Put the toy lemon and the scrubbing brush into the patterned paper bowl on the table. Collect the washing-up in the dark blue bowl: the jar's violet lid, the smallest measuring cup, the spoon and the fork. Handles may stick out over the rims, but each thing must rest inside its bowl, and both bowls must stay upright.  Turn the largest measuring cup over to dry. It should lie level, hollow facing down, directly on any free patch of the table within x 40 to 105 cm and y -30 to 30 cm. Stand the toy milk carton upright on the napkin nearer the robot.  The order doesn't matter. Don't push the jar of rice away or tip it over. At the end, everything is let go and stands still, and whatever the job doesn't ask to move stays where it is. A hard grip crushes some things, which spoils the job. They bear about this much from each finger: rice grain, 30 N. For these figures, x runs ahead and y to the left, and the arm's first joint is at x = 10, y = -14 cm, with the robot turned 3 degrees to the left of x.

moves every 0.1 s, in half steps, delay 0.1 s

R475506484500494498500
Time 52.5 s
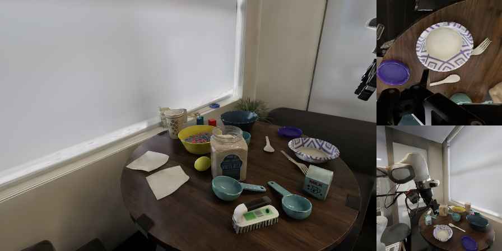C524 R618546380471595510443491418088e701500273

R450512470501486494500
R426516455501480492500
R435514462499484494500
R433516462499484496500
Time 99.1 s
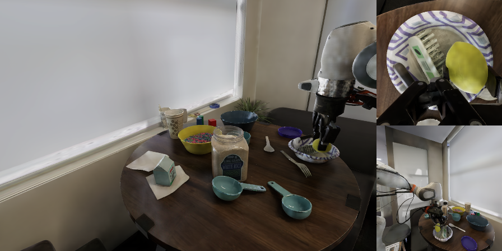C524 R600584384501600505475505403047e679485296

R507520503
R505514503
R505512503
R505512503
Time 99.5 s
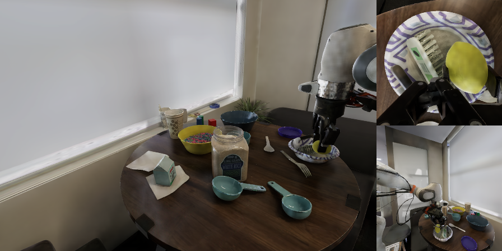C524 R600585384501600505475505403047e679485296

R505512503506500501514
R506510501504500501512
R506504499502500500512
R504500497502500500506
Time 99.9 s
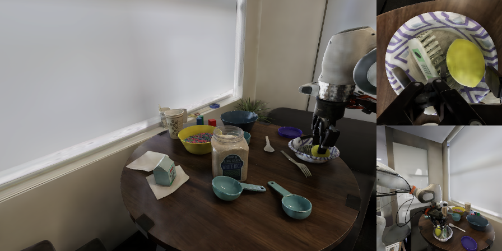C524 R601587385500600506475506403055e679485296

R502496498
R500496498
R500496498
hold
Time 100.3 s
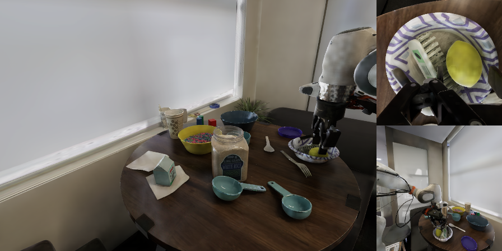C524 R601587384500600507476507403058e679485296

hold
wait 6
R502474510
R504450522
R506444550498502500500
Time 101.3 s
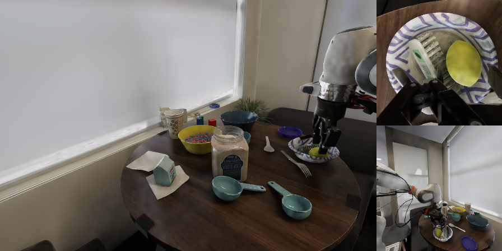C524 R601586385500600508475507403058e679485295

R510448573496502499500
R510464575493502497500
R510482586491500495491
R505492594491500495491
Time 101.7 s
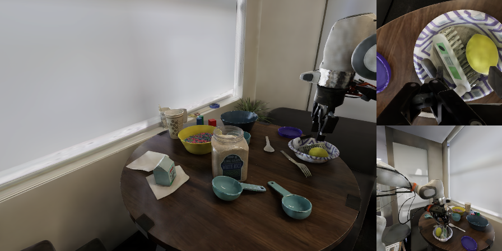C524 R603578394498600509472508404056e678485298

R502498599489500496494
R501498603489500496477
R499498606488500498476
R496498602488500498477
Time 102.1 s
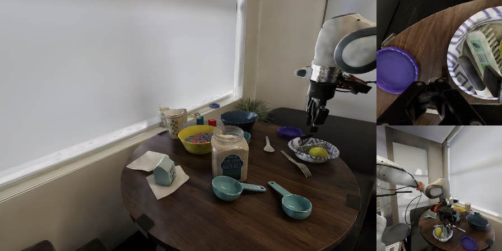C524 R605577408500600508471508405039e671484305

R496496602488500498487
R495496604488500498500
R492496601488500500500
R493496605488500500500
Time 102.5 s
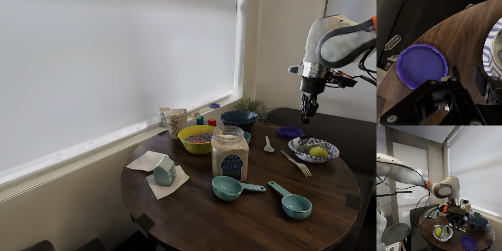C524 R607576422500600506469506405025e663484314

R493498605490498500500
R492498599490498500500
R490500575490498500500
R486502565490498500500
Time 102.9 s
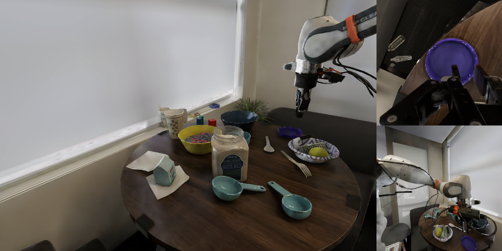C524 R609575434500600504468504405025e656485322

R487500557492498501500
R486500551492498501500
R487500545492498501500
R488500538492496501500
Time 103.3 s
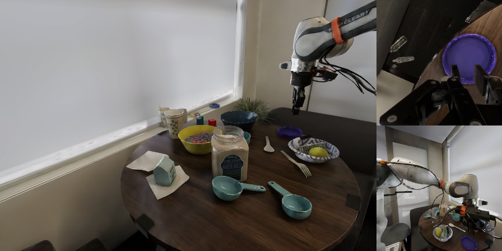C524 R609575441501600503467503406025e651487328

R485500535492496501500
R487502531492496501500
R486502529492496503500
R486502527492496503500
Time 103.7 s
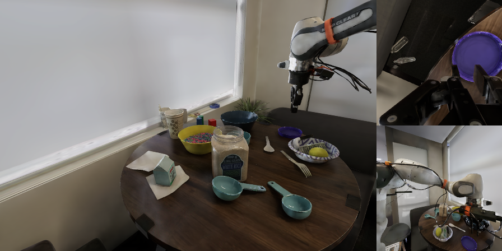C524 R610575446501600502467503406025e649489332

R486502525494496503500
R485502519494496501500
R484504511494496501500
R483504507494496503500
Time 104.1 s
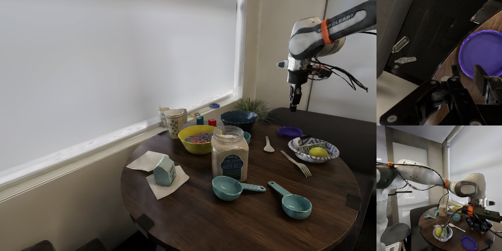C524 R610575448502600502467503406025e647490334

R485504505494496503500
R485504505494496503500
R485502505494496503500
R487502504494498503500
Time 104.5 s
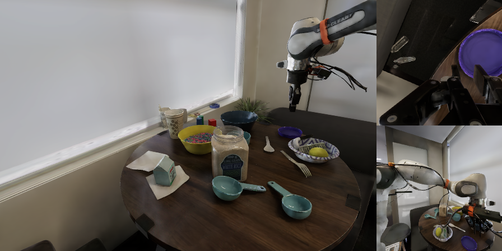C524 R609575448501600501468501405025e647491334

R490502504
R494502503
hold
hold
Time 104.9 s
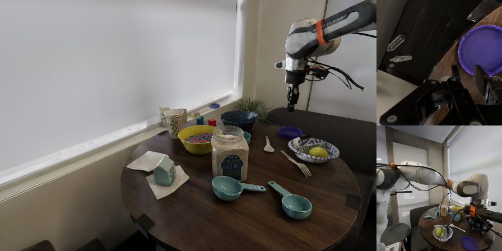C524 R608575449500600499468499405025e645491336

hold
R499498496
hold
hold
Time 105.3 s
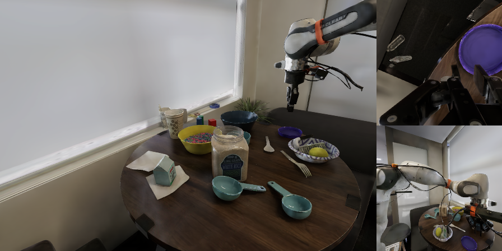C524 R608575449500600499469499405025e645492336

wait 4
R501526496
R501552496
R501574496
R500588500
R499588504
R497584507
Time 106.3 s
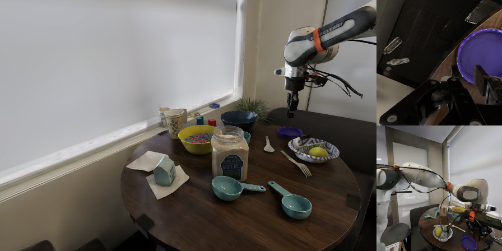C524 R608585448501600497468498405025e644492337

R497570507
R497558507
R495544507
R495534507
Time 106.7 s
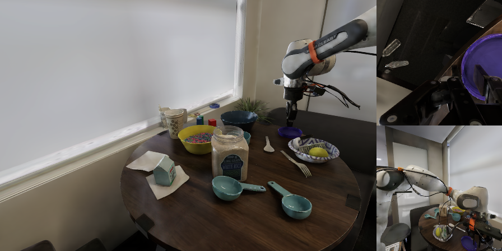C524 R609594448501600497467498406025e643493339

R495524507
R495516507
R495512507
R495512507
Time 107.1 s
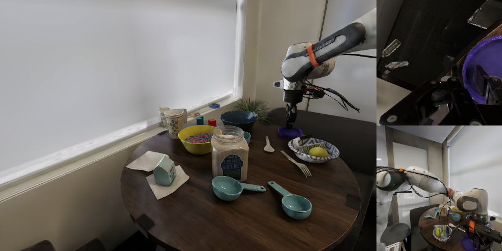C524 R609595448501600497467498406025e642494339

R495512507504496501475
R495512507504496501475
R497510505504498501478
R499508504502500500487
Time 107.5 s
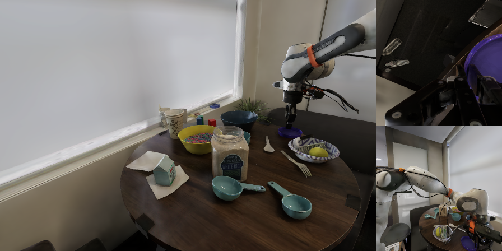C524 R608596448500600499468499405008e642494339

R502504502
R502504502
R502504502
R502504502
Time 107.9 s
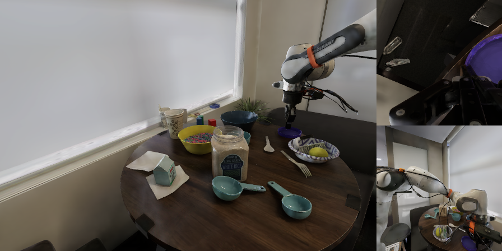C524 R608596448500600499468499405002e642494339

R502504502
R502504502
R502504502
R502490502
R502476502
R502450502
R502424502
R502396500
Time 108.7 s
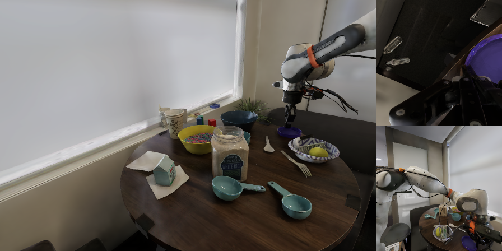C524 R607595449500600500468500405002e643494339

R505380493
R509402490
R511432490
R513462490497502494497
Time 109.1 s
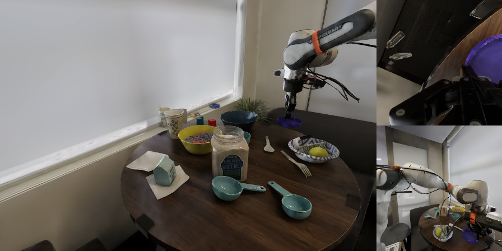C524 R606582450498600501469500405002e645492337

R513478490497502494497
R513482490497502492497
R513482490497502492497
R509482492497502494497
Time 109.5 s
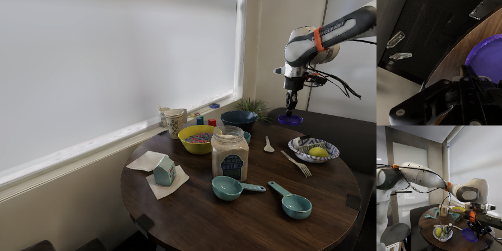C524 R607581449499600500470500405002e645492336

R503484495
R499488496
R500494498
hold
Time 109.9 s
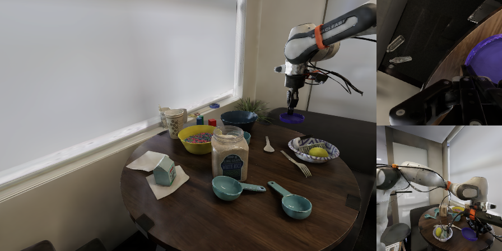C524 R608579449500600500469500405002e645492336

hold
hold
hold
hold
hold
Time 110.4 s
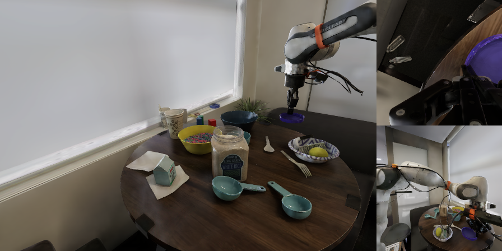C524 R608579449501600500469500405002e645491336

hold
R485490505500516500497
R467478509500532500498
R450464514500544500497
R440458520500548500497
R435462525500550498497
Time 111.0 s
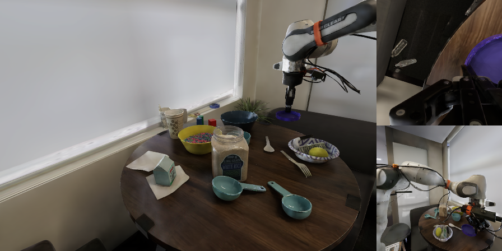C524 R604575448500600500455500411002e644492336

R436468529500552498498
R432480531498554498498
R429488534498554500498
R423498535498552502498
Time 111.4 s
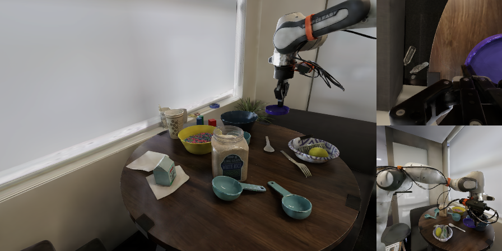C524 R596569450502600500433502426002e640494338

R419504536498552502498
R416508534498552502498
R416508534498554502498
R418514534498552502498
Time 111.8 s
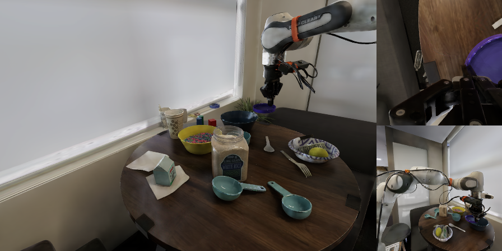C524 R584569453502600500413502450002e633500344

R420520533498552502498
R424532533498552500498
R426540530498552500498
R428546530498552502498
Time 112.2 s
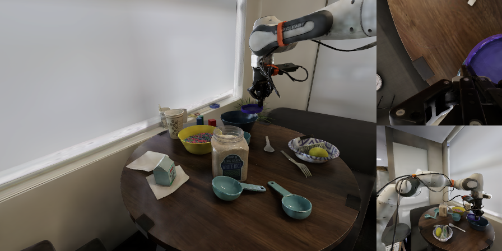C524 R575571455503600499404503472002e627506348

R430550530498550502498
R439556526498544502498
R449562523498536502498
R462564518498524502498
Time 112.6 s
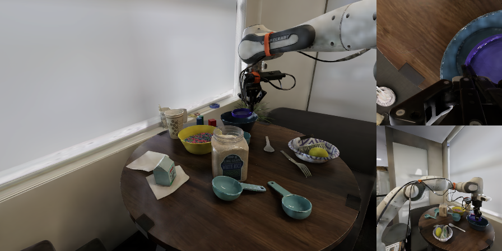C524 R567577458503600499400503497002e622513352

R474562514499514504498
R480554513499508504498
R484540513499504506498
R486534512499502508498
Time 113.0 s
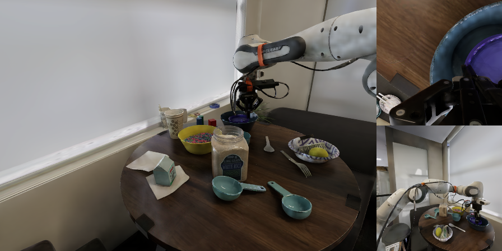C524 R565586458505600498400505505002e619517354

R486532512501502508498
R487532510501502508498
R489534508499502508498
R491532506499500508498
